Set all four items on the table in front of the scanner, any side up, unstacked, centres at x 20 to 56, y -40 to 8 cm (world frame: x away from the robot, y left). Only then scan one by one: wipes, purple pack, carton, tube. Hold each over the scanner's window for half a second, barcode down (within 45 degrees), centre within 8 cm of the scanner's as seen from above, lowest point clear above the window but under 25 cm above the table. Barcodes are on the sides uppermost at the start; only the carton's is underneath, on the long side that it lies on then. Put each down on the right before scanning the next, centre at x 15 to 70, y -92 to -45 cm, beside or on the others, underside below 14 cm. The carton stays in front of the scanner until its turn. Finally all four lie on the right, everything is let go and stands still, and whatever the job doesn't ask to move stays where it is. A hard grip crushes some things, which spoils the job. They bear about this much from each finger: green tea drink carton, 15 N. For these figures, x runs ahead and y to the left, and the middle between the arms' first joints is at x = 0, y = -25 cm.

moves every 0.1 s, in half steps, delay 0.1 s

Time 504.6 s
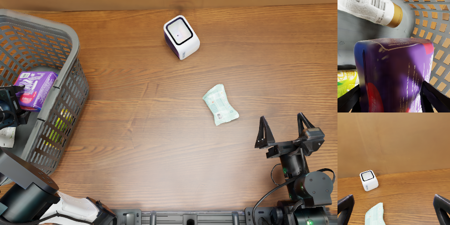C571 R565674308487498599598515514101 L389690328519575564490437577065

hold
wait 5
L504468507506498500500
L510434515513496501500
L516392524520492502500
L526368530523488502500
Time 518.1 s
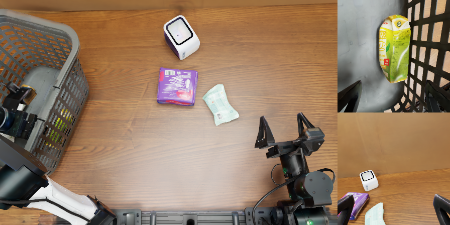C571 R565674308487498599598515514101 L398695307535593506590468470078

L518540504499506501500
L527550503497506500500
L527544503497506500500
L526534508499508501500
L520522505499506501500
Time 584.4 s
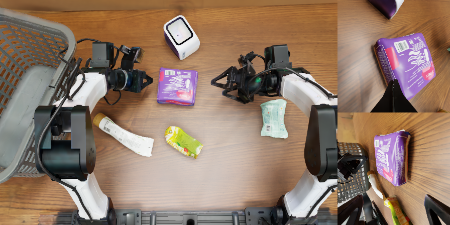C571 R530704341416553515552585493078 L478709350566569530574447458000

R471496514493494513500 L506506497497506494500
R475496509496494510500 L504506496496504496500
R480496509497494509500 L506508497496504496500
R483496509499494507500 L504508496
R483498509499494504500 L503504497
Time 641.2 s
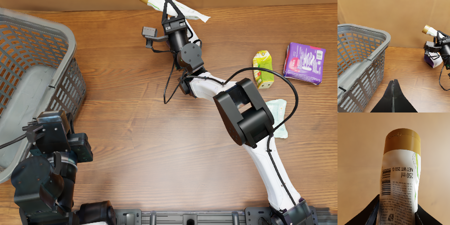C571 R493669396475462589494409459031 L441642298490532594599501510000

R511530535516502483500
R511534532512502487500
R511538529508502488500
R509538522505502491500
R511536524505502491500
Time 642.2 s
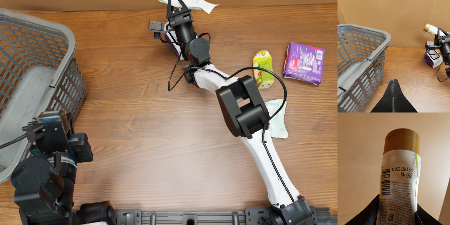C571 R497668403471449581484419443031 L441642298490532594599501510000

R503536511
R505538513
R505538513
R506536511494502497500
R506522508
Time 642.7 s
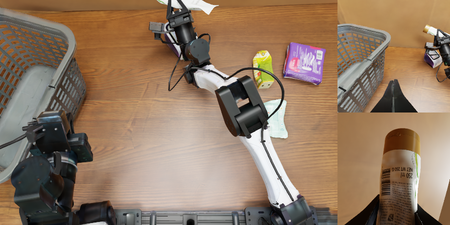C571 R496672404470450581483419444031 L441642298490532594599501510000

R504506504
hold
hold
hold
R518500492493504510500
R539500485489508520500
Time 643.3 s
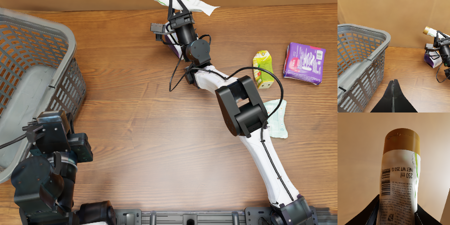C571 R497673404471450581483419444031 L441642298490532594599501510000

R564500473481512532500
R582472465481516543500
R594434459486518553500
R599422456490520557500
R602438453489520558500
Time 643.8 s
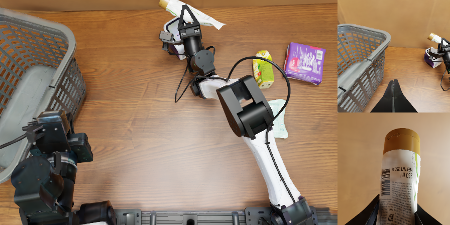C571 R509680399486461591493409459031 L441642298490532594599501510000

R603460452486520556500
R602472450487518554500
R600470449490518554500
R599468448493518554500
R597470444494518553500
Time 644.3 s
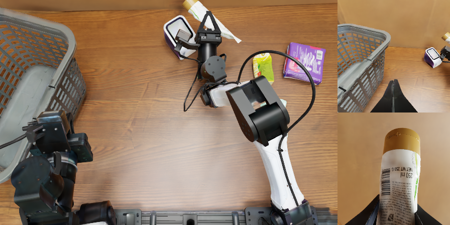C571 R527681391507472596513405472031 L441642298490532594599501510000

R596474442494518553500
R593480442496518551500
R592482441496518551500
R590486439496518548500
R589486438497518550500
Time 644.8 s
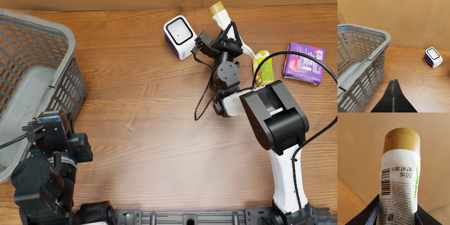C571 R541683382522484596532408477031 L441642298490532594599501510000

R589488438500520550500
R587488437500520550500
R586492435500518550500
R586490435503518549500
R583492435504518548500
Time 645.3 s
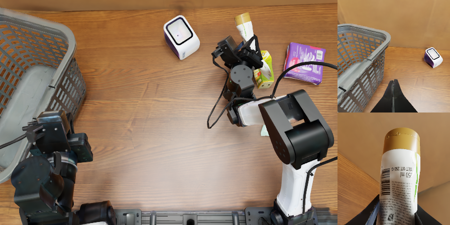C571 R559687372537501593552417480031 L441642298490532594599501510000

R582496434503520547500
R579498434503520547500
R579496434506520547500
R579496434508520546500
R575502436506518547500
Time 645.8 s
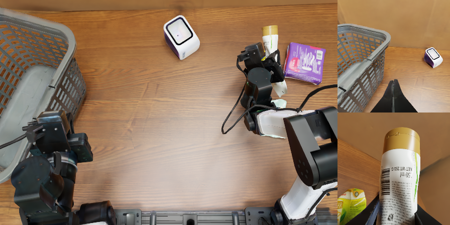C571 R574690362546515587566428478031 L441642298490532594599501510000

R570506437504516545500
R565506437506514547500
R563506439507514545500
R561510439504514545500
R559514440503514544500
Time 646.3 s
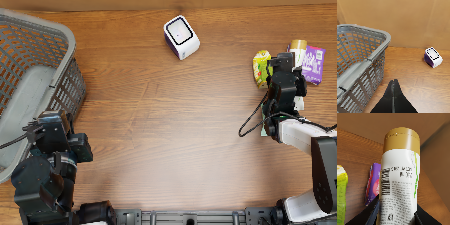C571 R592695350553534578578445471031 L441642298490532594599501510000

R558516439503514544500
R555518439503514544500
R552520439503514544500
R548522441503514544500
R545528441501512545500
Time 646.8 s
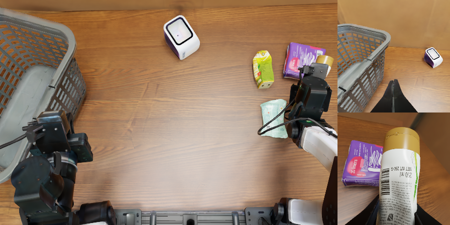C571 R607699339552551569585464461031 L441642298490532594599501510000

R542530441500512544504
R537536441498512545500
R531538447498512545500
R521544454498510545500
R512542467501508542500
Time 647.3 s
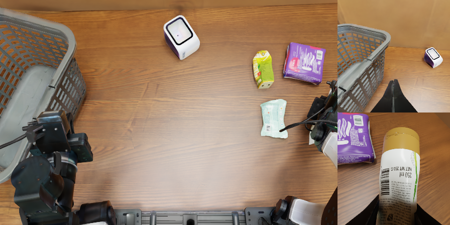C571 R617708327545568558586483453030 L441642298490532594599501510000

R501532484502504532500
R494532495503500523500
R492530500505500515500
R494530500505500510500
R491532495502502510500
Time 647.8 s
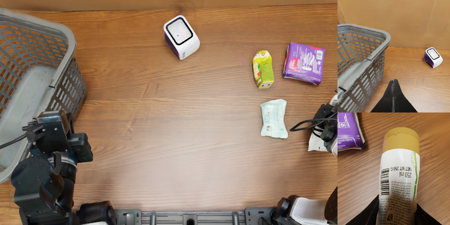C571 R620716324536575555587496450030 L441642298490532594599501510000

R491526489500502508500
R490526488500502506500
R490524488
R488532483500502506500
R485536481497502506500
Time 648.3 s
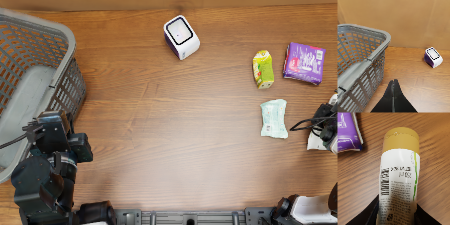C571 R620719325535574557587497450030 L441642298490532594599501510000

R485534481497502506500
R485528481497502506500
R487522482497502506500
R487518482497502506523
R488514483499502504523
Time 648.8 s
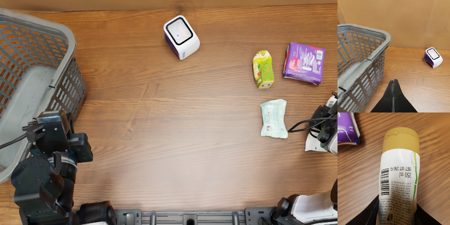C571 R620722325534575556587498450035 L441642298490532594599501510000

R488514483500502506513
R488514483
R487514482
R488512486
R494504492
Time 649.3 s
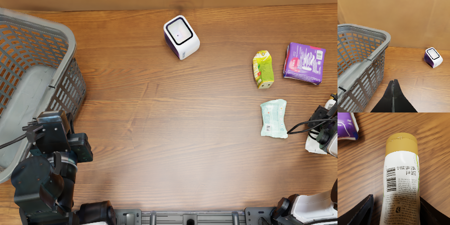C571 R619724323533576556586499450052 L441642298490532594599501510000

hold
R500496500
R501494501
R501494501
R501494501
R501494501
R501494501
R501494501
hold
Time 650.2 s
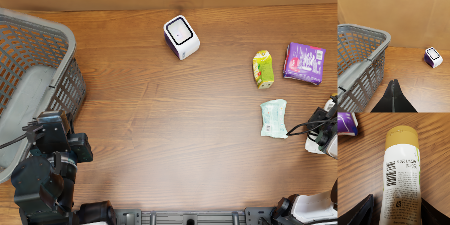C571 R619724322533576555586500449052 L441642298490532594599501510000

hold
hold
hold
R498490496499500499524
R496480493499500499524
R490452482499500499511
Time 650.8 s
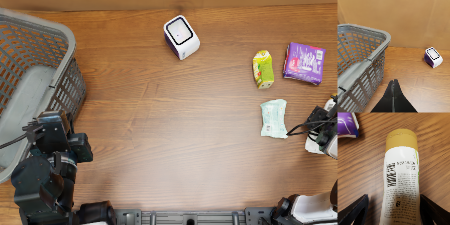C571 R618723322533576556586500449070 L441642298490532594599501510000

R484428474
R484398474
R485378478506500497500
R491362486507500496500
R494348492510500493500
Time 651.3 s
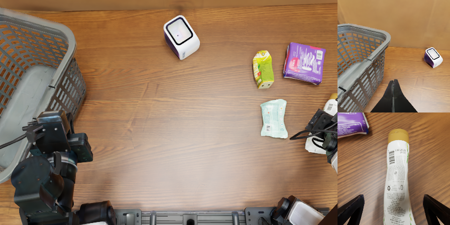C571 R613708313531579552586499449075 L441642298490532594599501510000

R497368497510498493500
R497390500508498494500
R502434504506498497500
R503462508
R505480510
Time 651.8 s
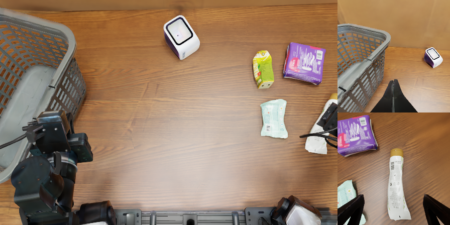C571 R612688311533577555586500449075 L441642298490532594599501510000

R503484508
R503482508
R503482508
R503486508
R503494506
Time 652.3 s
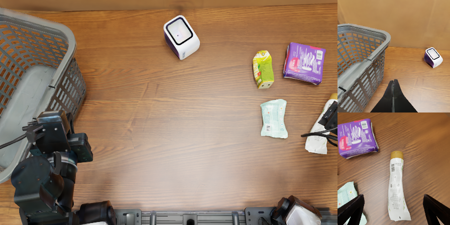C571 R612686311533576556586500449075 L441642298490532594599501510000

hold
hold
hold
hold
hold
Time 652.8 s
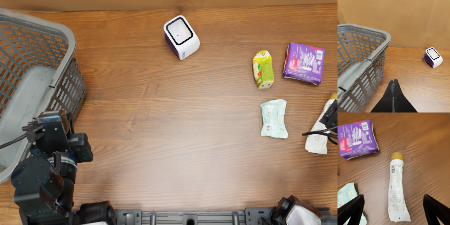C571 R612686312533576556586500450075 L441642298490532594599501510000

hold
hold
hold
hold
hold
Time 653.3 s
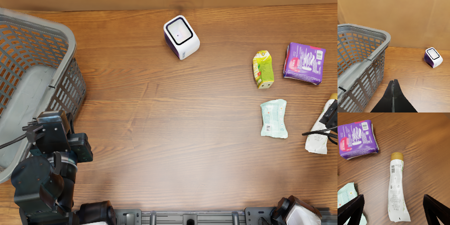C571 R612686312533576556586500450075 L441642298490532594599501510000

hold
hold
hold
hold
hold
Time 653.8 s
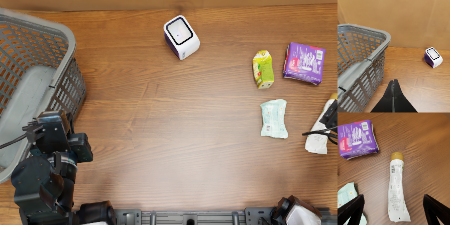C571 R612686312533576556586500450075 L441642298490532594599501510000

done
